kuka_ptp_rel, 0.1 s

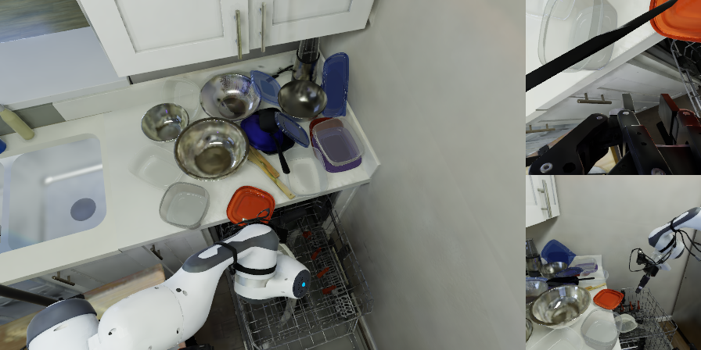R joints -2 -1 11 -134 48 109 109, 403 239 123, -31 65 -69, 70 -33 -63, 30. Camera 360 -75 1187, 19 42 -89, 92 -38 1

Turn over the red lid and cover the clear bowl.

PTP_REL {A1 -0.77, A2 1.36, A3 -0.71, A4 0.22, A5 2.52, A6 0.44, A7 2.50}
GRIP(30.2)
